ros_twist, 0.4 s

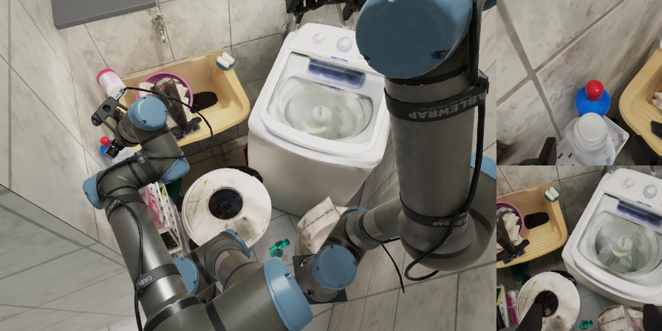R 372 -148 1533, 50 1 -87, 2 -100 0, 88. L 385 387 1155, 33 57 -75, 87 -50 0, 69. Camera -132 25 1874, 49 -3 -87, -7 -100 -1

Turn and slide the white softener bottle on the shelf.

right_twist: {linear: {x: 0.000, y: 0.000, z: 0.000}, angular: {x: 0.00, y: 0.00, z: 0.00}}
right_gripper: {position: 0.088}
left_twist: {linear: {x: -0.023, y: -0.012, z: -0.025}, angular: {x: 0.00, y: 0.01, z: -0.32}}
left_gripper: {position: 0.068}
